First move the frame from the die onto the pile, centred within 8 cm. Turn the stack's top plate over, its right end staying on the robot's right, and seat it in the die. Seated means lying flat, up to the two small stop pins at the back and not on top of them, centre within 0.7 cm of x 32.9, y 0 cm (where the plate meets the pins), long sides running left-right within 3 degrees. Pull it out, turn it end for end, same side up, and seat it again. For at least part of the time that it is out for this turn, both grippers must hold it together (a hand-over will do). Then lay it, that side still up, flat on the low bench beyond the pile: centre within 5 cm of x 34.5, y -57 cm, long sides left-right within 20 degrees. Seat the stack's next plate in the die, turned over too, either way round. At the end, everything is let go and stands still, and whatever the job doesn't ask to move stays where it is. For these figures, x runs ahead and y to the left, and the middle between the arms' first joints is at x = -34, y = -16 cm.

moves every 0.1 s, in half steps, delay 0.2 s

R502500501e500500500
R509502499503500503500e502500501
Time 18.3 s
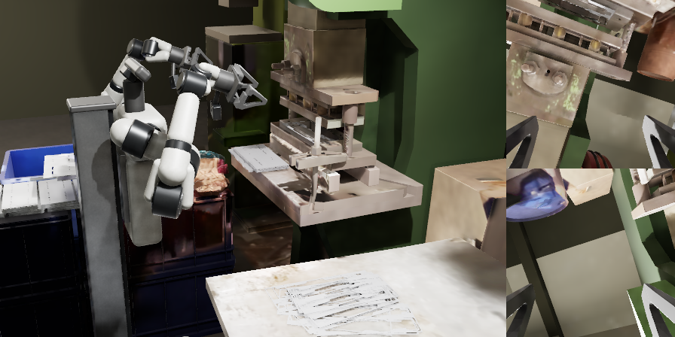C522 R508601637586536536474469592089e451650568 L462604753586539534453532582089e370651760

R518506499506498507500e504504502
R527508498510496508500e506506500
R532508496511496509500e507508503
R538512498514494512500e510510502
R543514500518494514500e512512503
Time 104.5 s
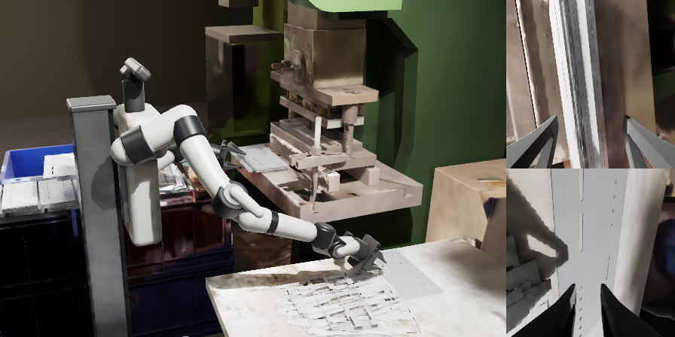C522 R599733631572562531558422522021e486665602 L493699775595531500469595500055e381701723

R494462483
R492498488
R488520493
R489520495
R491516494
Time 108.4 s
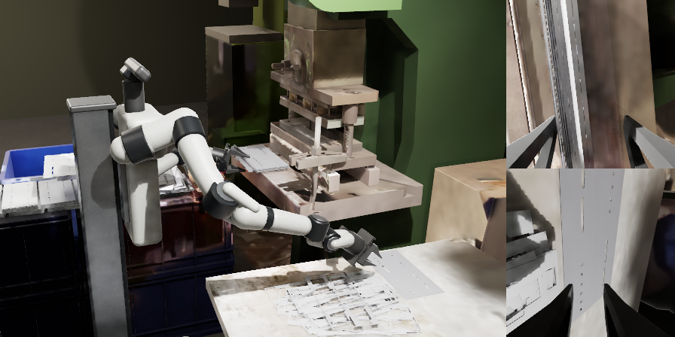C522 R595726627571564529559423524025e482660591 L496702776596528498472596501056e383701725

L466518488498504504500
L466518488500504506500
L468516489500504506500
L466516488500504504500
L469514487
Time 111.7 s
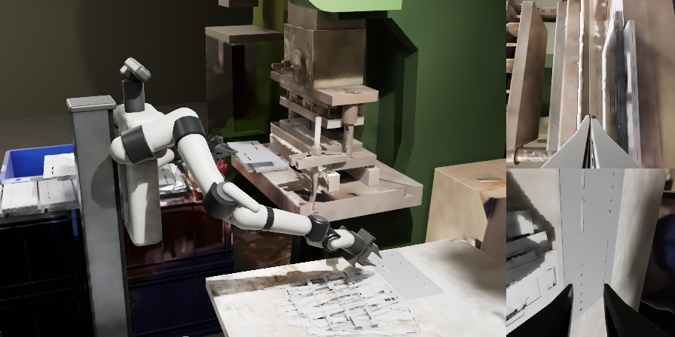C522 R595726627571564529559423524025e482660591 L488688771595501468499600499001e382696735

L501496498
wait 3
R474494515508490497500 L508476481484504502500
R449488531517482494500 L514456465468510504500
R460494523513486495500 L511470472480508502500
R460494518510486496500 L509474478481508505500
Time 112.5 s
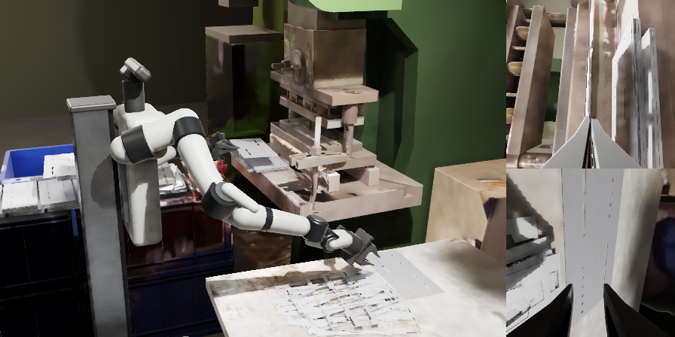C522 R592725629571562534558422523025e481660589 L489683769593498464499600491001e381694738

R449482531516478492500 L513462473471510508500
R462484524511484494500 L510470476481508503500
R461488521510484497500 L510472480483508506500
R449478535515478495500 L513464479472512510500
R461480527511484494500 L510470480482512508500
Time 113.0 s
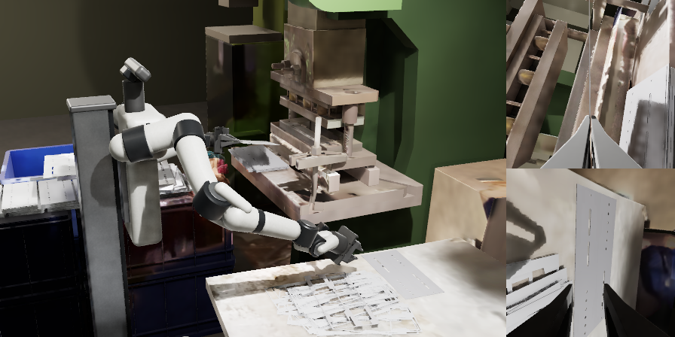C522 R581723635567555550552417522025e476657582 L492675762590493458495596472001e377690742

R460484525508484497500 L510472485484512508500
R448476533510476496500 L512466486477516514500
R460476529509480495500 L510468487484512508500
R460478525503480497500 L512468487486514507500
R445472534503474497500 L513466490478520512500
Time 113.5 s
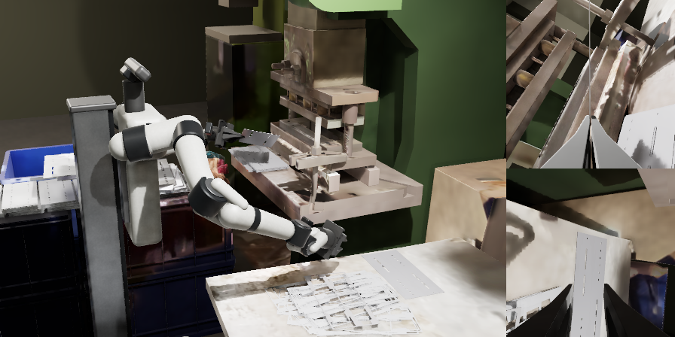C522 R569718643558548566545414523025e474653578 L494667758585491449481587454001e376684748

R459476526503478497500 L510472496487514510500
R464474520501478498500 L513468499487514510500
R456468523499472497500 L514468497477520514500
R450460527497468497500 L517460496476524516500
R453456531499466497500 L517458496477524514500
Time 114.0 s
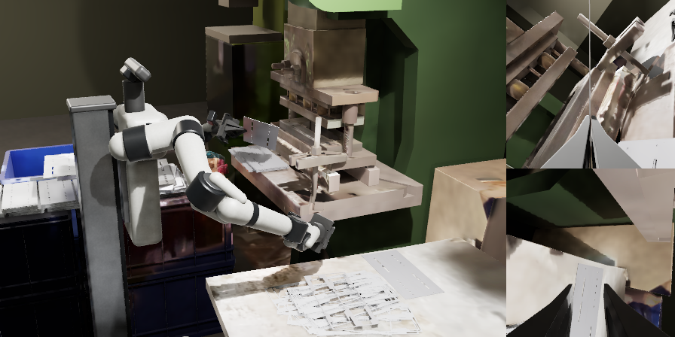C522 R559714648545547576541414529025e473648576 L496661756579489439467575443001e378678754

R454456529497466497500 L517466496474524515500
R455458527497466497500 L515468495474522517500
R454452533498466495500 L516468493475522518500
R456452534499468493500 L514468493477522519500
R458450544503470488500 L513472495480520522500
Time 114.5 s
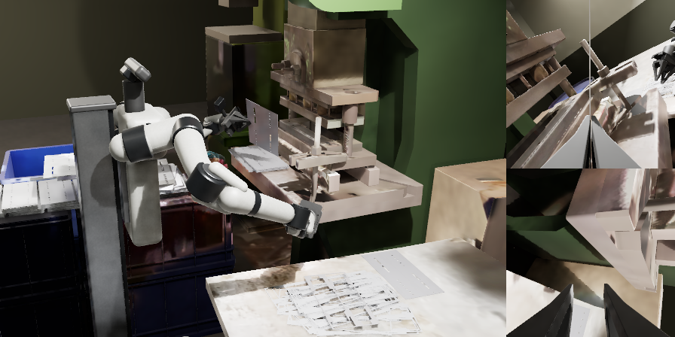C522 R545704656520548586529414542025e474642576 L500653754565482426442550436001e384670762

R461452547506470485500 L513472495480518522500
R474466533506480491500 L509482495488512514500
R476464538508482490500 L506484496490512515500
R467458549510476487500 L509484495484516524500
R474464543509480489500e503520503 L506484496490512515500
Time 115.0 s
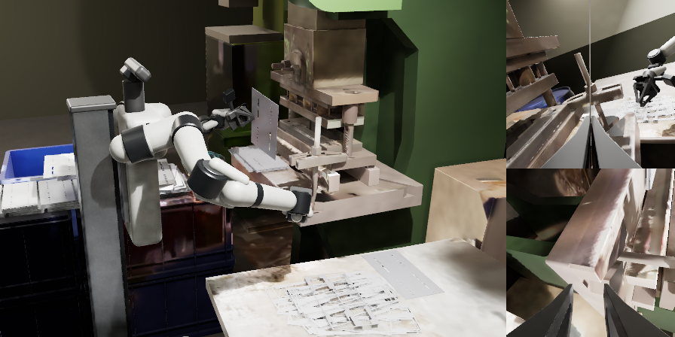C522 R537697663506546589515412545025e475641576 L502649752558480421427530439001e388664765

R479466541509482489500e506526507 L504482495490512515500
R467470549509476489500 L506488496484516524500
R468480541507480492500 L504490495489512517500
R474472541508482490500 L502486496490510515500
R472462547508476486500 L502490494484512524500
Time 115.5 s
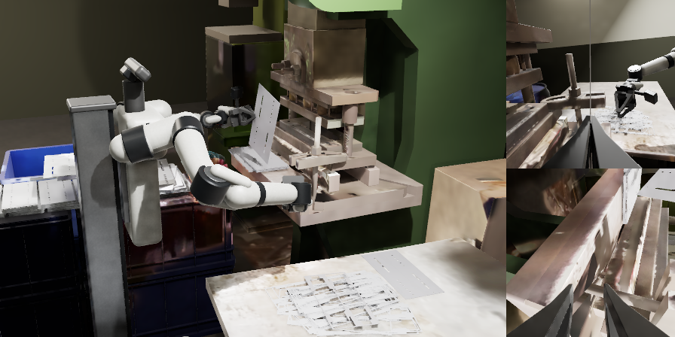C522 R530689674494539592500408539025e476646578 L504647751552479417417507445001e390659768

R477464540509482489500 L502492494489510517500
R476464542509482489500 L500494496490508515500
R472462547508478486500 L500496496484510524500
R477464540509482489500 L500498496490508520500
R477462536509484489500 L500496496491508518500
